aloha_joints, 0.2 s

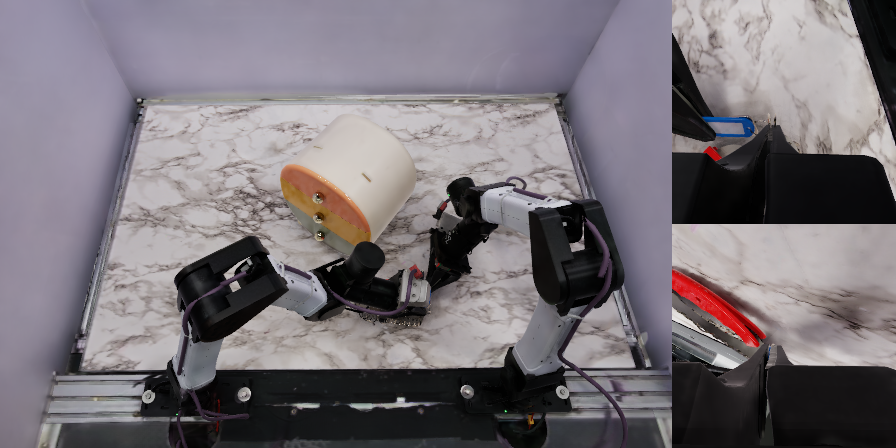R joints 12 105 58 -49 -30 17, 217 -159 28, -20 47 -86, -16 -88 -44, 3. L joints -60 112 46 42 36 17, 154 -137 48, -13 -93 -33, -99 16 -5, 3. Camera -164 38 965, 49 0 -87, -1 -100 0
[-1.048, 1.949, 0.800, 0.734, 0.625, 0.303, 0.03, 0.212, 1.826, 1.014, -0.862, -0.516, 0.301, 0.04]

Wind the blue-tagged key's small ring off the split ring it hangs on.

[-1.043, 1.954, 0.808, 0.701, 0.611, 0.306, 0.00, 0.222, 1.840, 1.038, -0.887, -0.474, 0.305, 0.00]
